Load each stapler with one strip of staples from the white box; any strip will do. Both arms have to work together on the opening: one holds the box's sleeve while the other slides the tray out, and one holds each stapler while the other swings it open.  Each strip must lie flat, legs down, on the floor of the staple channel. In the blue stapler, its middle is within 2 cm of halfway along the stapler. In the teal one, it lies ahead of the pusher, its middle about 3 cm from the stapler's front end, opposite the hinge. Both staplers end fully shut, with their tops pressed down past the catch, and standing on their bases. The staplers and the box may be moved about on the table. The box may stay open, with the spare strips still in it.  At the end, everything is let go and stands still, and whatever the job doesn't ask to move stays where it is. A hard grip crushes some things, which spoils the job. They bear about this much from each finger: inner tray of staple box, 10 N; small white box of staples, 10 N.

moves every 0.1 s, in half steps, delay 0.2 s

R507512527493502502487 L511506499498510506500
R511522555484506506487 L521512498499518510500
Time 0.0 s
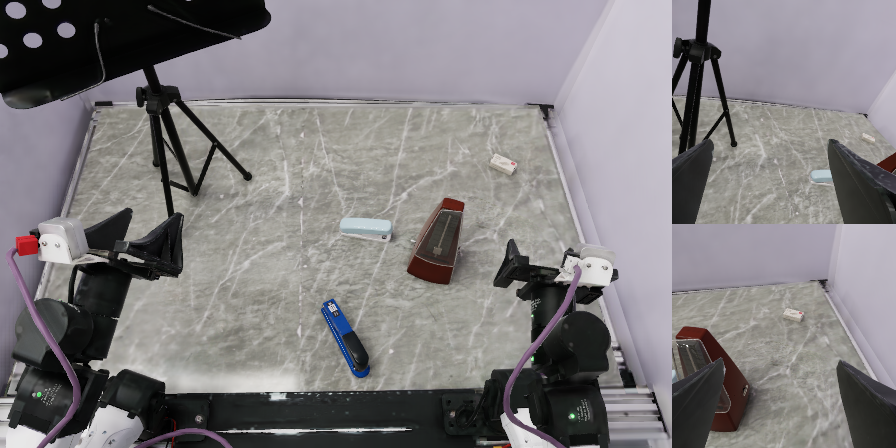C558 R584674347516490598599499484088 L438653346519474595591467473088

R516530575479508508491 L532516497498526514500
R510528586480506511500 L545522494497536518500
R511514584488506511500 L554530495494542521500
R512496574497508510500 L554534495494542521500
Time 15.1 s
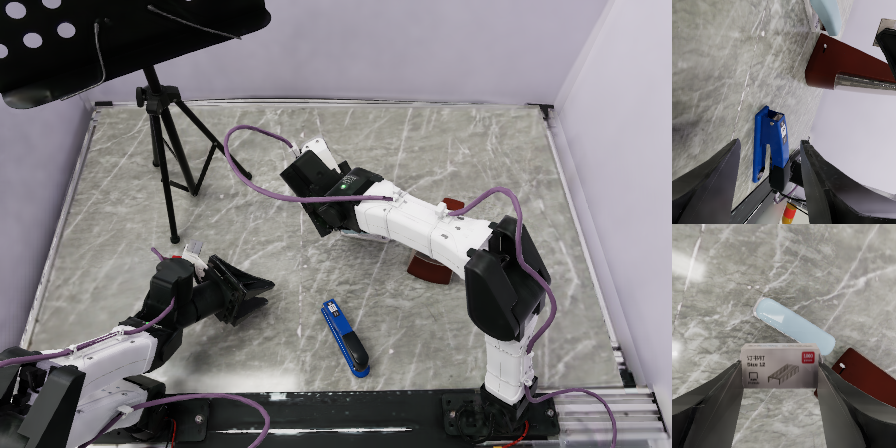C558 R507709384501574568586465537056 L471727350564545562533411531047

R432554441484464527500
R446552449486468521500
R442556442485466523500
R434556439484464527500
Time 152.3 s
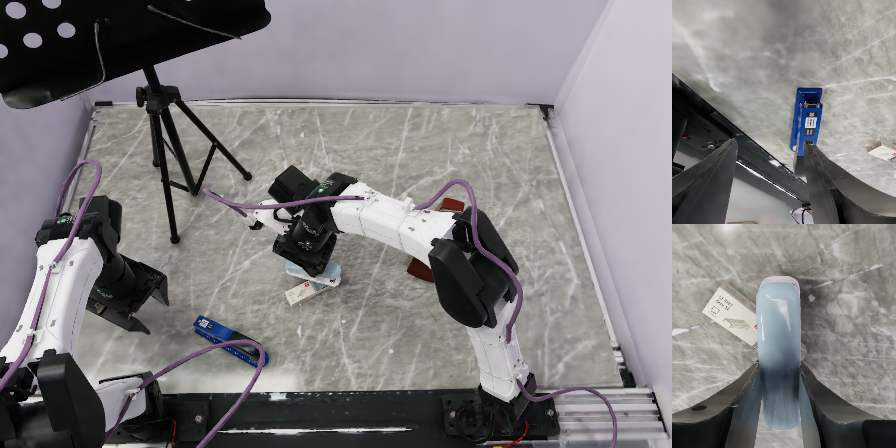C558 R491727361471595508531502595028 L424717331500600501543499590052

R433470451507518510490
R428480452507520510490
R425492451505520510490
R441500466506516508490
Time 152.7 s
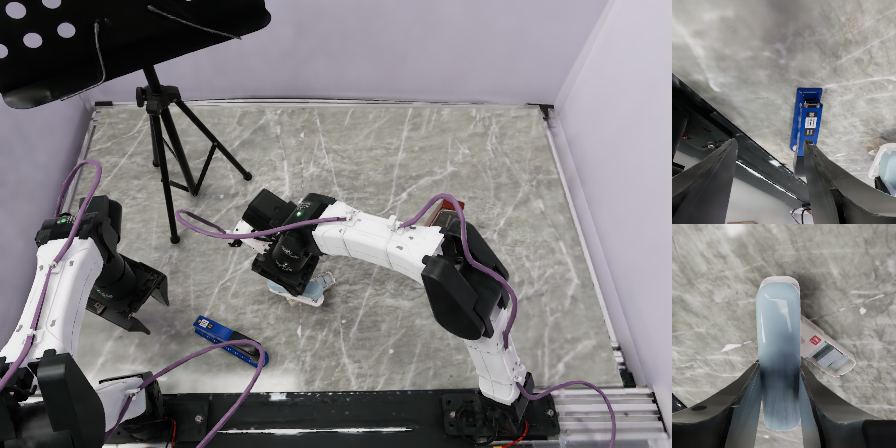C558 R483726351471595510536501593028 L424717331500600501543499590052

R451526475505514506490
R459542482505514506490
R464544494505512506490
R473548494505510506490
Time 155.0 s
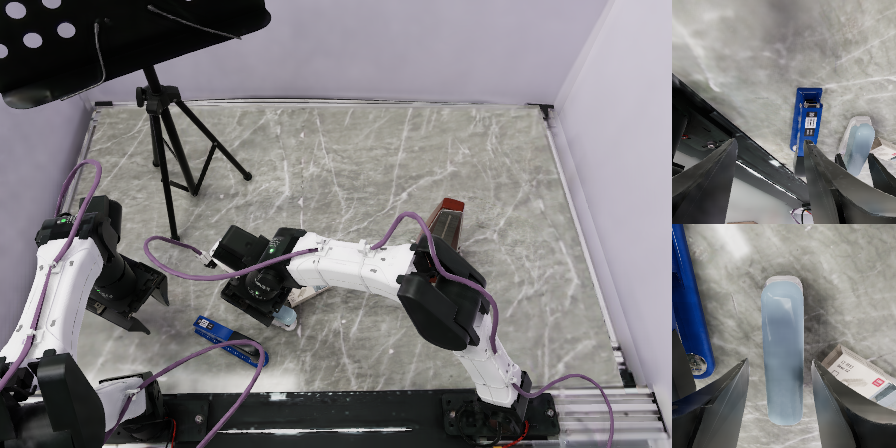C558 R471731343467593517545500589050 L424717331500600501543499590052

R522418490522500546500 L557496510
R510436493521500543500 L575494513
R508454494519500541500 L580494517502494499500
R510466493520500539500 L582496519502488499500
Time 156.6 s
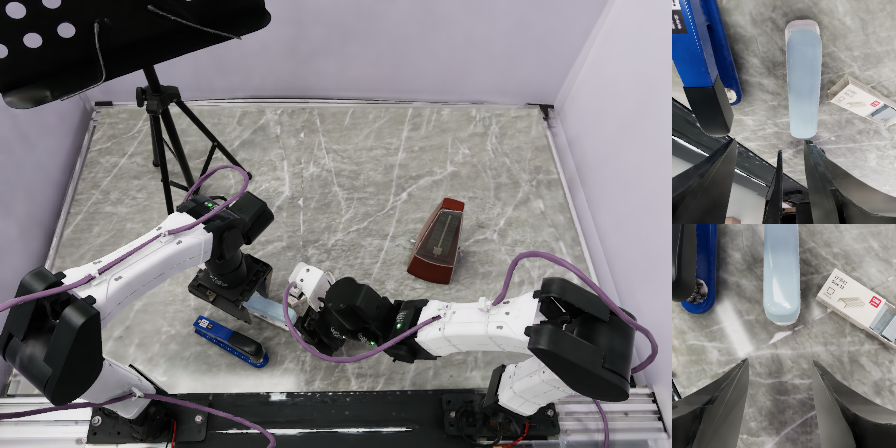C558 R491728334428559536545500589050 L468720338499600500547500588052

R481478507509500519500 L533506514503492497500
R484482506508500515500 L524504511503494497500
R486490504508500515500 L516500509502494499500
R486498504508498515500 L510498509
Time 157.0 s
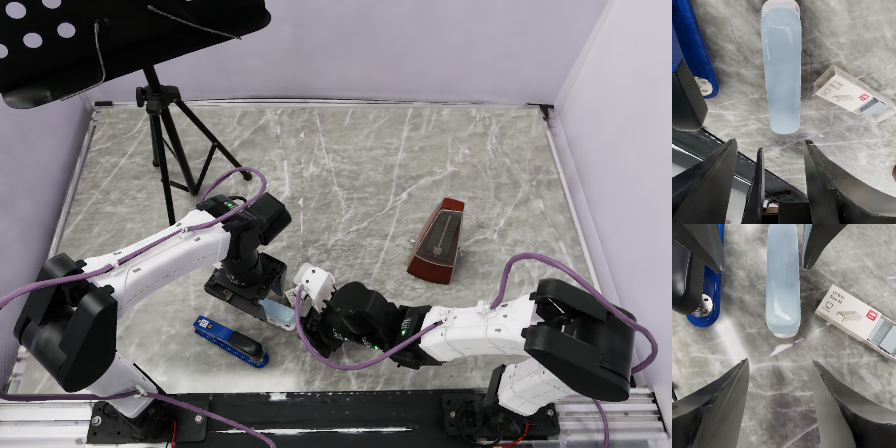C558 R490727335423551539545500589050 L473722339499600501546500589052

R488506505508498517500 L507498506
R488508505508498517500 L503500505
R486498506508500517500 L501500504
R483486508508500517500
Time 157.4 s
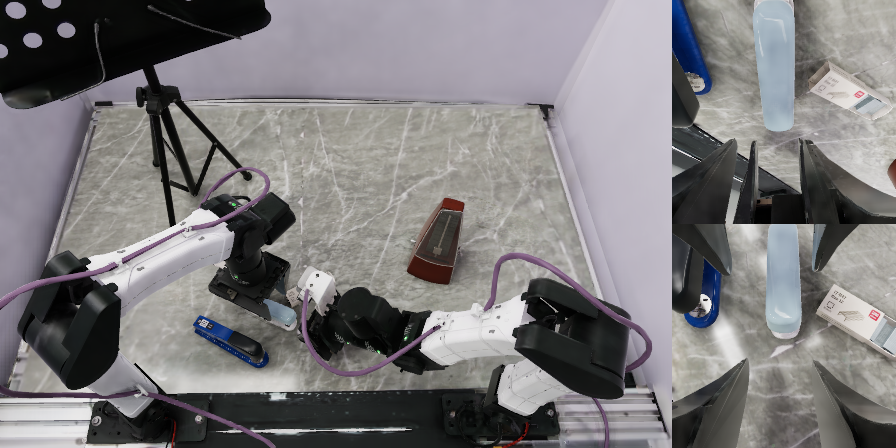C558 R490728334422548540545500589050 L475722340500600501544499590052

R481478507508498515500
R483480508507498512500
R488486505504498507500
R491492504503500505500
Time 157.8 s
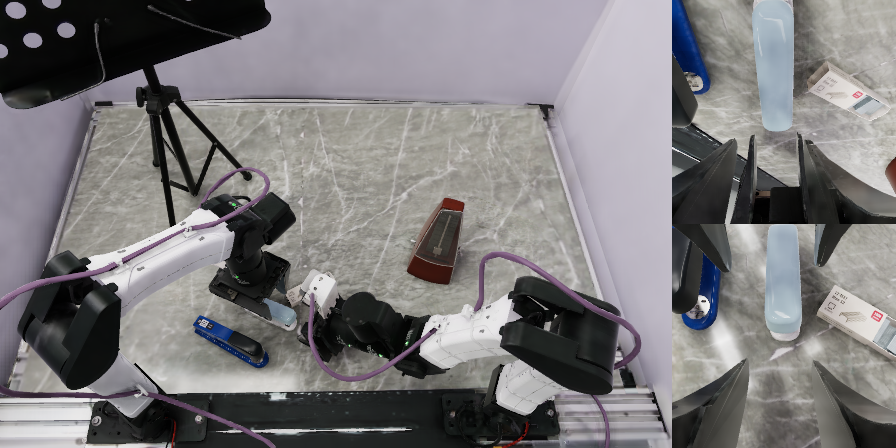C558 R489730334420544540545500589050 L475722340500600501544499590052

R493494502
R493496502
R495496503
R496496501
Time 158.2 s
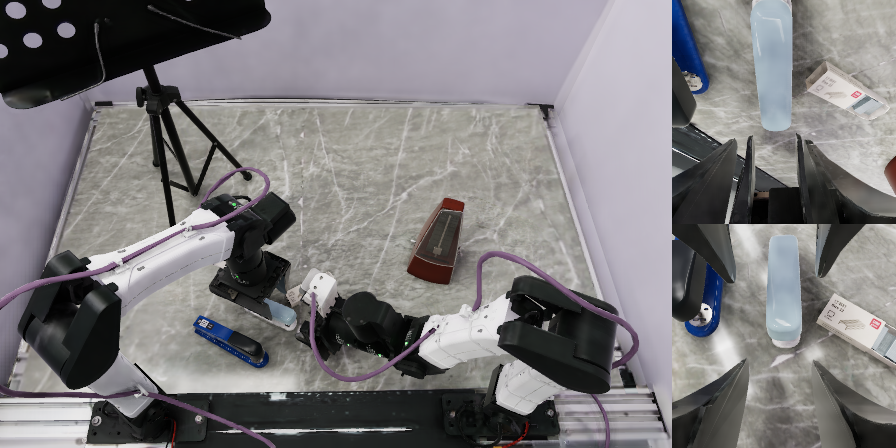C558 R488729335419542541545501589050 L475722340500600502543498590052

R498496501
R498496501
R498496501
R498496501
R498496501
R498496501
R498496501
R498496501
R485512508 L508520507506500493494
R473524515 L513536512512500489494
R465532519 L515550515514500487495
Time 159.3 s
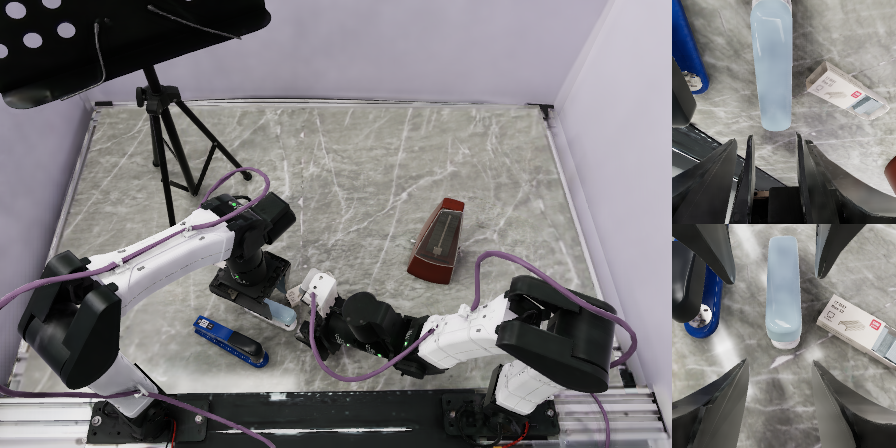C558 R488729335419541541545501589050 L475722340500600502543498590052

R467526520 L507552506508500494500
R470510518504498507500 L505540504503500497500
R472498517505498510500 L502534501500500500500
R477496516504498509500 L496536493494500505500
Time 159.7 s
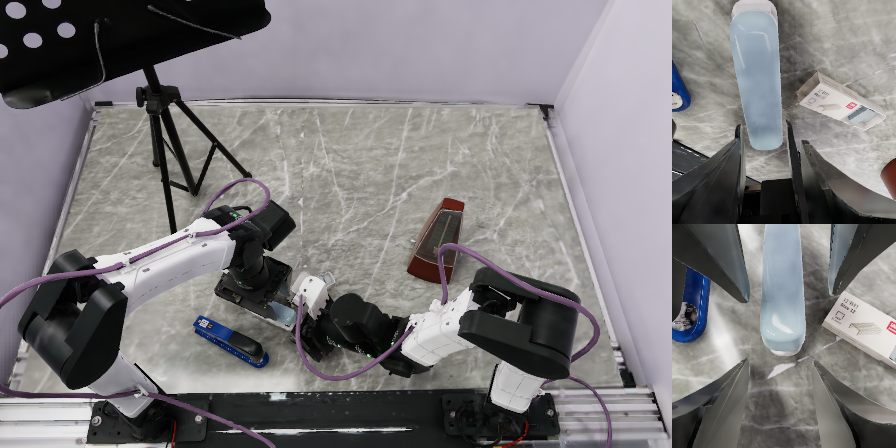C558 R485736336420545540545500589050 L477727342504600506543492590047

R479498515504498507500 L489538487491500508500
R481500515503498505500 L490534485491500508500
R482502513 L488536484491500508500
R484504512 L488542484489500509500
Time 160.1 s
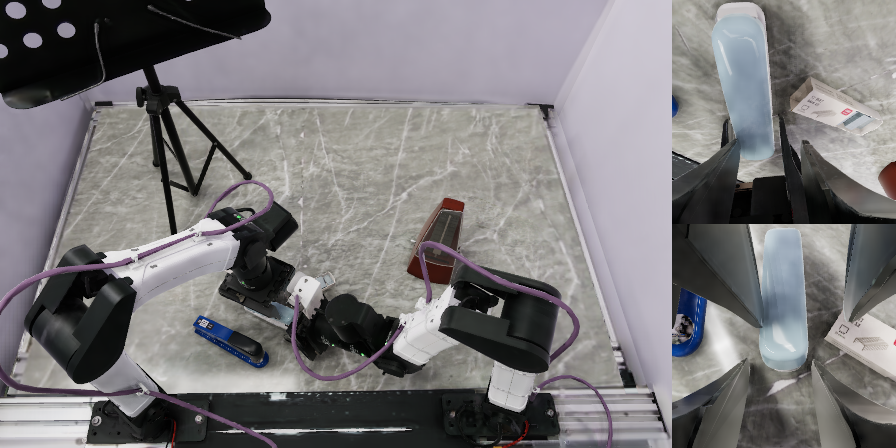C558 R483737337419543541545500589050 L477730343505600507543492590047

R487500509 L488542484489500509500
R492500506 L488536484491500508500
R496502505 L488536484491500508500
R498502506 L487536486491500508500
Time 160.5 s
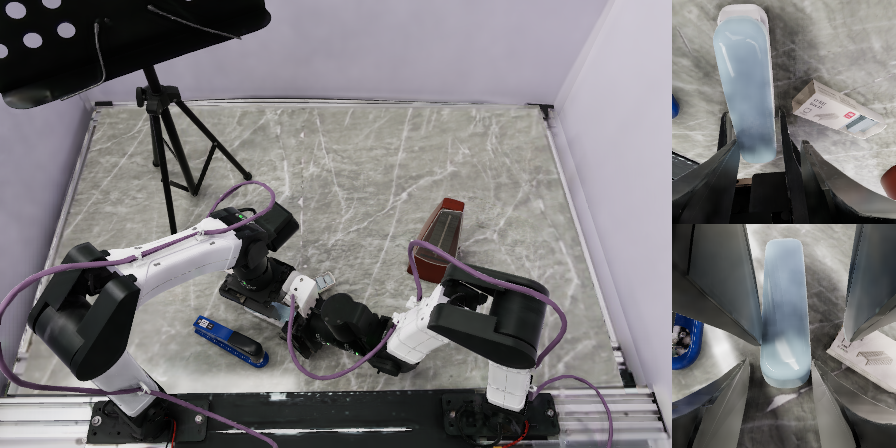C558 R480738339419541541545500589050 L477730343504600505543494590047

R498500506 L487536486491500508465
R499502504 L487536486491500508465
R499502504 L489534488496500507474
L490534493498498508487
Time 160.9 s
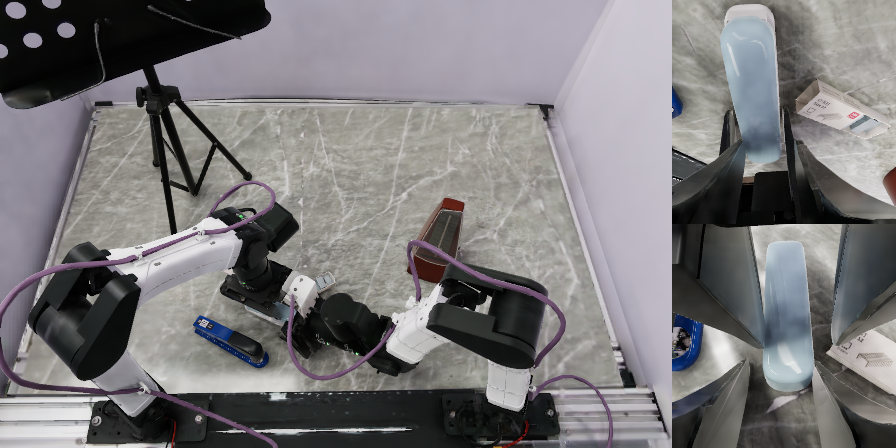C558 R480738339419541541545500589050 L477731342504600503543496590032

L490532493498498508487
L490532493498498508487
R502502501500500500466 L490532493498498508490
R502502501500500500466 L490532493498498508490
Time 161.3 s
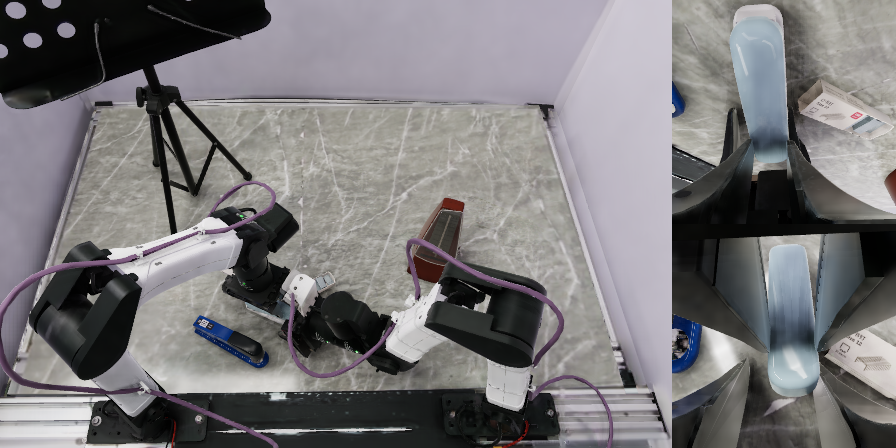C558 R480738339418541541544500590050 L477731342504600503543496590026

R499502496498500499475 L489532495498498508490
R495502488498498501488 L490532493498500508490
R497502489498498501487 L490532493498500508490
R496500491498498501487 L490532493498500508490
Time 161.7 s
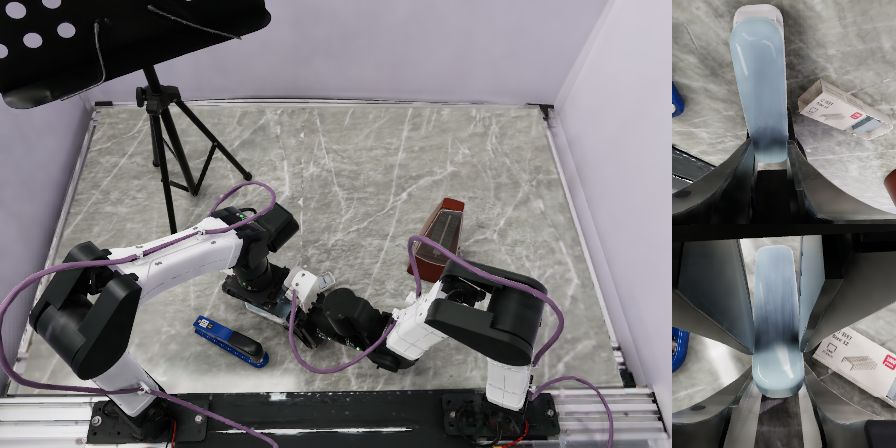C558 R481738341419540542546499589029 L477731342504600502543496590026

R496502491 L490532493498500508490
R496502491 L490532493498500508490
R496500491 L490532493498500508490
R498500491 L490532493498500508490
R498500491 L490532493498500508490
R498502493 L490532493498500508490
R498500493 L489532495498498508490
R498500493 L489532495498498508490
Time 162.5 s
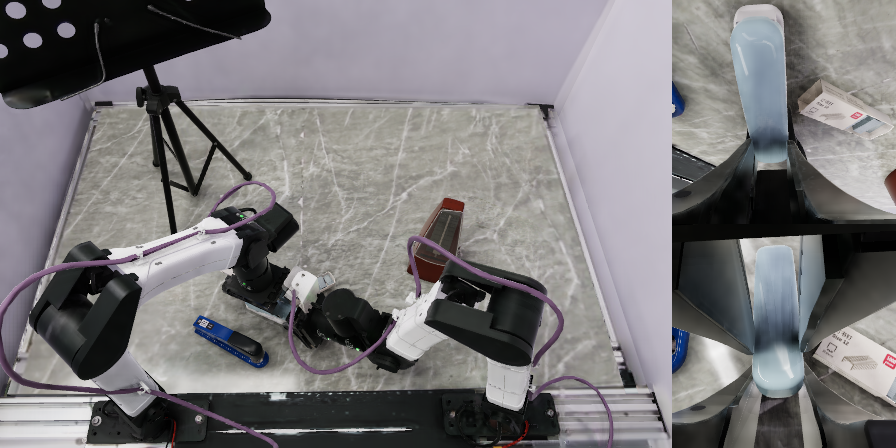C558 R481738341419540543546499589029 L477731342504600502543496590026

R498500493 L490532493498498508490
R498502493 L490532493498498508490
R498502493 L490532493498498508490
R498500493 L489532495498498508490
R498500493 L489532495498498508490
R498500493 L483518495498498508507
R498500493 L478502498498498508500
R500502494 L470490502498498508500
L467476505500500506500
R505502504 L462466516
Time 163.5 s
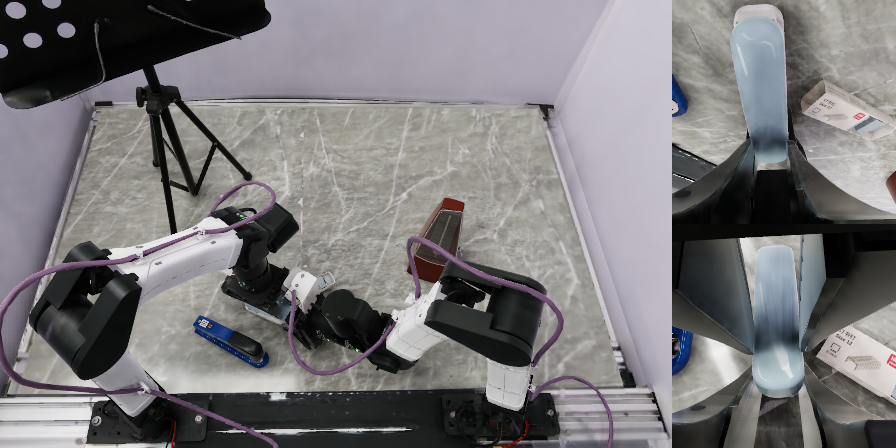C558 R480738340418540542546500589029 L477731341503600501543498590026

R509504511504502495490 L457458527507502504500
R513508512504504493490 L449454533510500503500
R516514511503504488490 L441452537512500503500
R521522508502504486490 L435456544515500506500
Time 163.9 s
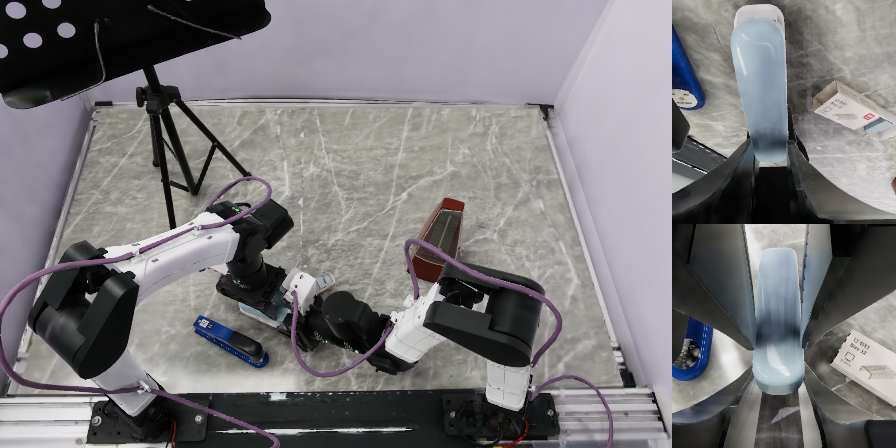C558 R478736339416536540544503590029 L475728340503600496544502590026

R521524508502504486490 L431460545517500507500
R516514509502504492490 L435476539514502510500
R516512509500504492490 L438488536514502510500
R514512508500504492490 L442496535513502512500
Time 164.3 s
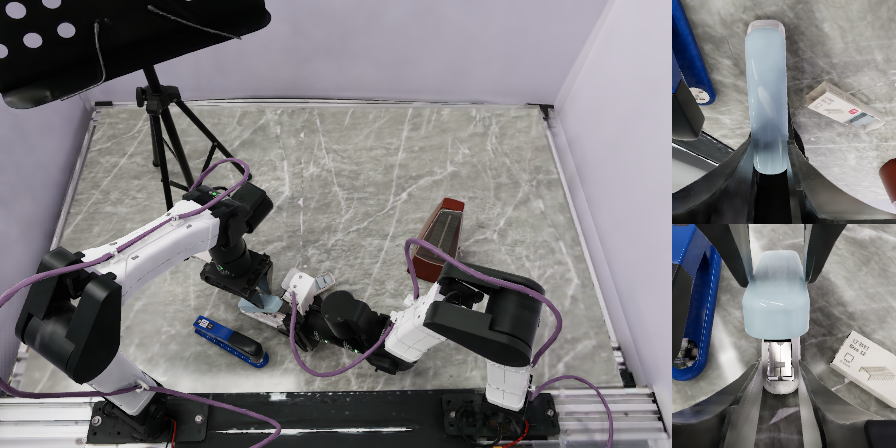C558 R478736339416538539543502590029 L469722343505600496542502591026

R513512506500504494490 L452502530513502512500
R510508503499504496490 L452508530513502514500
R508506502 L452512528513502514500
R508506500 L450512529512502516500
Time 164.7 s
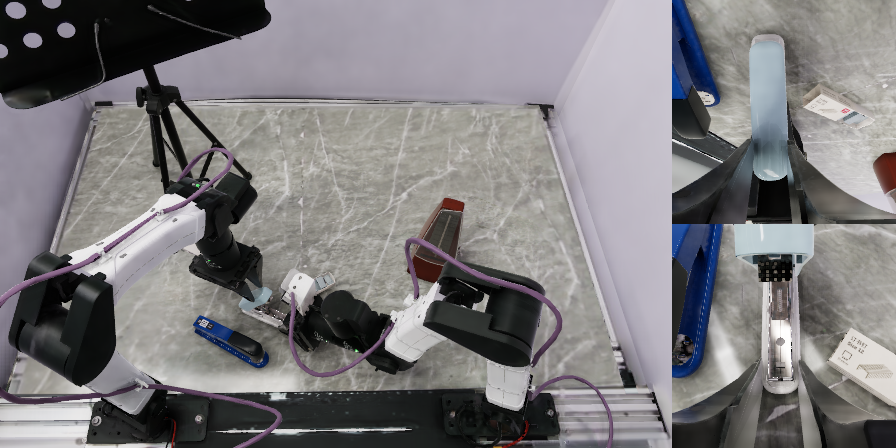C558 R479737339417539540543500590029 L465720345507600496543500590026

R508506500 L449514531512500516500
R506504502 L447518531512500516500
R506504502 L452518528512500516500
R504502501 L457520525511500518500
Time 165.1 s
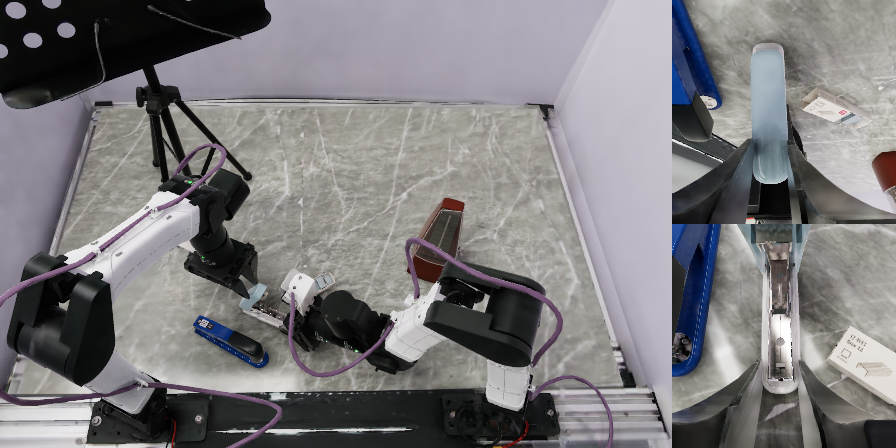C558 R479737339417539540543500590028 L463720346508600496543500590026

L465520521511500518500
L467520520511500518500
L468520518510500517500
L470520518510500515500
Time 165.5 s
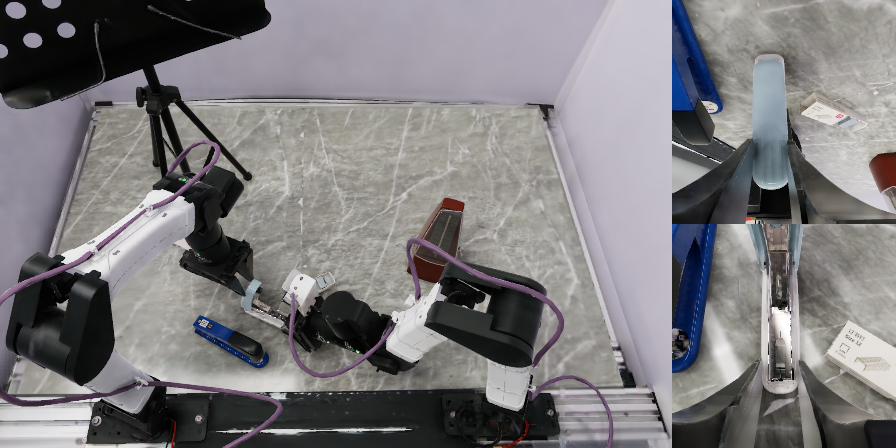C558 R480738339418540540544500590029 L461719347508600497543499590026

L470520516508500515500
L473518515508500515500
L475518514509500513500
L478518512507500512500
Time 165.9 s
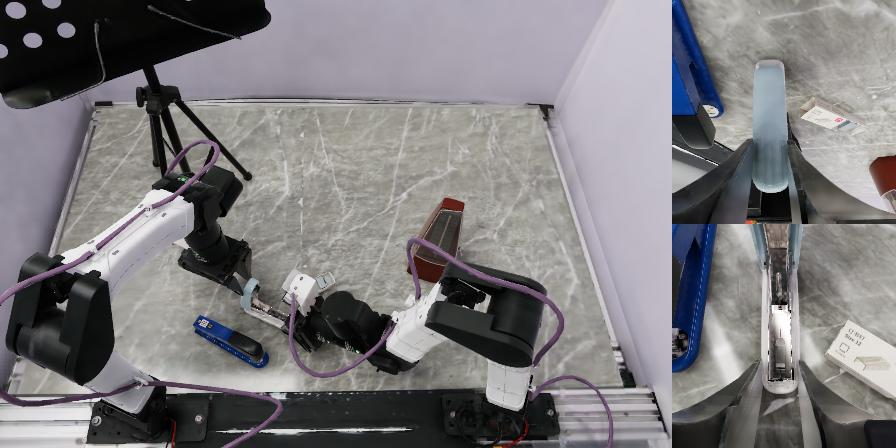C558 R480738339418540540544500590029 L460720348506600498543499590026

L480518513507500510500
L480516511507500510500
L483516510505500510500
L485516508506500508500
